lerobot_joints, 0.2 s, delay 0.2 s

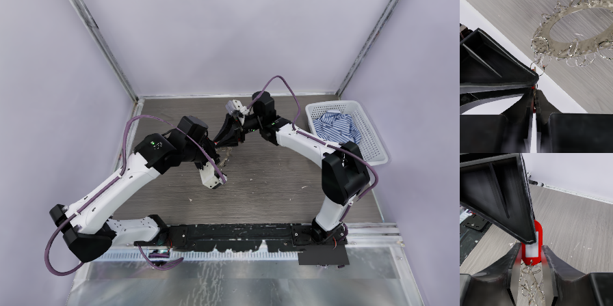R joints 33 104 78 13 -78 -13, 273 72 259, -37 93 -4, 93 38 0, 22. L joints -44 71 77 -58 4 109, 255 88 265, 39 -48 -79, -30 74 -60, 4. Camera -112 15 856, 49 2 -87, 0 -100 -3
{"right_j1.pos": 33.3, "right_j2.pos": 104.1, "right_j3.pos": 77.9, "right_j4.pos": 12.7, "right_j5.pos": -78.1, "right_j6.pos": -13.1, "right_grip.pos": 25, "left_j1.pos": -43.9, "left_j2.pos": 71.5, "left_j3.pos": 77.1, "left_j4.pos": -57.6, "left_j5.pos": 3.9, "left_j6.pos": 109.1, "left_grip.pos": 4}

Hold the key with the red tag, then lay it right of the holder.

{"right_j1.pos": 33.3, "right_j2.pos": 104.1, "right_j3.pos": 77.9, "right_j4.pos": 12.8, "right_j5.pos": -78.1, "right_j6.pos": -13.1, "right_grip.pos": 0, "left_j1.pos": -43.9, "left_j2.pos": 71.5, "left_j3.pos": 77.1, "left_j4.pos": -57.6, "left_j5.pos": 3.9, "left_j6.pos": 109.2, "left_grip.pos": 0}
